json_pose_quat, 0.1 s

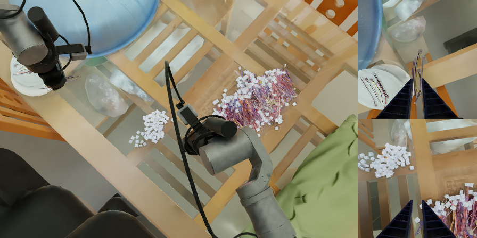R 362 86 62, 6 46 -89, 99 -14 0, 19. L 209 483 92, 0 0 -100, -42 -91 0, 19. Camera 200 -2 996, 17 15 -97, 67 -74 0
{"right": {"position": [0.362, 0.086, 0.062], "rotation": [0.156, -0.734, -0.636, -0.179], "gripper": 0.019}, "left": {"position": [0.209, 0.483, 0.092], "rotation": [0.001, 0.977, -0.212, 0.000], "gripper": 0.019}}

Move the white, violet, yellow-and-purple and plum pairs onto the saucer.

{"right": {"position": [0.362, 0.108, 0.058], "rotation": [0.163, -0.729, -0.637, -0.190], "gripper": 0.020}, "left": {"position": [0.203, 0.517, 0.090], "rotation": [-0.002, 0.983, -0.183, -0.001], "gripper": 0.000}}
